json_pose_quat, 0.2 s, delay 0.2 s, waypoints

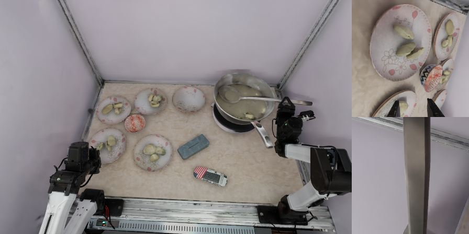R 461 -442 210, 96 -26 5, -3 -28 -96, 56. L 185 410 162, 66 9 -75, 74 12 66, 27. Camera -127 42 965, 54 4 -84, 5 -100 -1
{"right": {"position": [0.461, -0.442, 0.210], "rotation": [0.356, -0.491, 0.485, -0.630], "gripper": 0.056}, "left": {"position": [0.185, 0.410, 0.162], "rotation": [0.236, 0.611, 0.709, 0.263], "gripper": 0.027}}

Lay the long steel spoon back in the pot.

{"right": {"position": [0.460, -0.442, 0.205], "rotation": [0.354, -0.498, 0.486, -0.624]}, "left": {"position": [0.175, 0.413, 0.173], "rotation": [0.210, 0.611, 0.722, 0.249]}}
